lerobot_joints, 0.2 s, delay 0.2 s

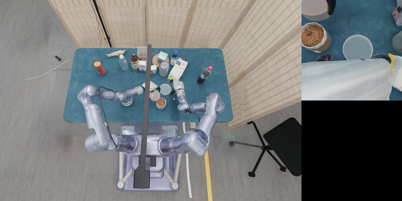R joints 54 -83 11 -99 -17 63 -31, 447 -160 81, 2 58 -82, 100 -4 0, 94, tips -15 76 134, -22 156 138, -27 79 86, -39 82 70, -56 79 65. L joints -71 -83 -15 -91 48 24 19, 376 -27 117, -43 -37 -82, 66 -75 0, 83, tips 13 81 130, 27 151 139, 30 80 88, 41 82 68, 57 79 64. Camera -34 -14 1213, 31 1 -95, 4 -100 0
{"right_j1.pos": 54.2, "right_j2.pos": -83.3, "right_j3.pos": 10.8, "right_j4.pos": -98.7, "right_j5.pos": -16.9, "right_j6.pos": 62.9, "right_j7.pos": -30.8, "right_grip.pos": 92, "right_thumb_x.pos": -15.2, "right_thumb_y.pos": 75.8, "right_thumb_z.pos": 133.5, "right_index_x.pos": -21.9, "right_index_y.pos": 156.3, "right_index_z.pos": 138.1, "right_middle_x.pos": -26.8, "right_middle_y.pos": 78.9, "right_middle_z.pos": 86.4, "right_ring_x.pos": -39.2, "right_ring_y.pos": 82.0, "right_ring_z.pos": 70.4, "right_little_x.pos": -55.9, "right_little_y.pos": 78.5, "right_little_z.pos": 64.6, "left_j1.pos": -70.6, "left_j2.pos": -82.7, "left_j3.pos": -14.5, "left_j4.pos": -90.9, "left_j5.pos": 48.0, "left_j6.pos": 23.7, "left_j7.pos": 18.6, "left_grip.pos": 82, "left_thumb_x.pos": 12.9, "left_thumb_y.pos": 81.0, "left_thumb_z.pos": 129.9, "left_index_x.pos": 26.9, "left_index_y.pos": 151.4, "left_index_z.pos": 139.0, "left_middle_x.pos": 30.3, "left_middle_y.pos": 79.8, "left_middle_z.pos": 87.8, "left_ring_x.pos": 40.8, "left_ring_y.pos": 82.4, "left_ring_z.pos": 68.2, "left_little_x.pos": 57.5, "left_little_y.pos": 78.6, "left_little_z.pos": 64.2}

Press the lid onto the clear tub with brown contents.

{"right_j1.pos": 54.2, "right_j2.pos": -87.6, "right_j3.pos": 10.7, "right_j4.pos": -91.8, "right_j5.pos": -16.7, "right_j6.pos": 61.6, "right_j7.pos": -30.0, "right_grip.pos": 99, "right_thumb_x.pos": -15.1, "right_thumb_y.pos": 76.3, "right_thumb_z.pos": 133.2, "right_index_x.pos": -22.0, "right_index_y.pos": 155.7, "right_index_z.pos": 138.2, "right_middle_x.pos": -26.8, "right_middle_y.pos": 78.9, "right_middle_z.pos": 86.4, "right_ring_x.pos": -39.2, "right_ring_y.pos": 82.0, "right_ring_z.pos": 70.4, "right_little_x.pos": -55.9, "right_little_y.pos": 78.5, "right_little_z.pos": 64.6, "left_j1.pos": -72.7, "left_j2.pos": -87.1, "left_j3.pos": -14.7, "left_j4.pos": -87.4, "left_j5.pos": 48.7, "left_j6.pos": 23.0, "left_j7.pos": 18.6, "left_grip.pos": 66, "left_thumb_x.pos": 13.0, "left_thumb_y.pos": 80.2, "left_thumb_z.pos": 130.4, "left_index_x.pos": 26.8, "left_index_y.pos": 151.6, "left_index_z.pos": 139.0, "left_middle_x.pos": 30.3, "left_middle_y.pos": 79.8, "left_middle_z.pos": 87.8, "left_ring_x.pos": 40.8, "left_ring_y.pos": 82.4, "left_ring_z.pos": 68.2, "left_little_x.pos": 57.5, "left_little_y.pos": 78.6, "left_little_z.pos": 64.2}
